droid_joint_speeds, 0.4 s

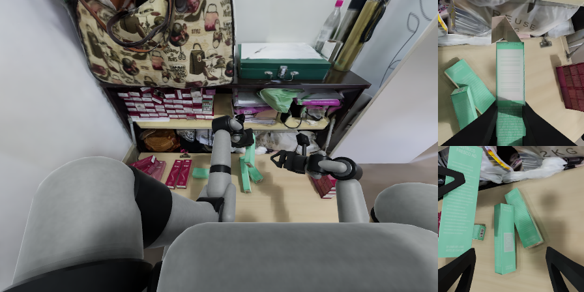R joints 23 18 19 -139 60 73 11, 466 -188 218, 66 39 -65, 6 -88 -47, 69. L joints 1 -25 -10 -99 3 79 -7, 577 -83 213, 40 -58 -71, -24 -81 53, 18. Torso joints 11. Base. Camera 65 61 718, 70 0 -72, 0 -100 0

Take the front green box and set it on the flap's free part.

[0.04, -0.21, -0.12, -0.06, -0.11, 0.01, 0.01, 0.22, 0.03, 0.02, 0.06, -0.01, 0.08, -0.07, -0.10, 0.87, 0.000, 0.000, 0.000, 0.000]
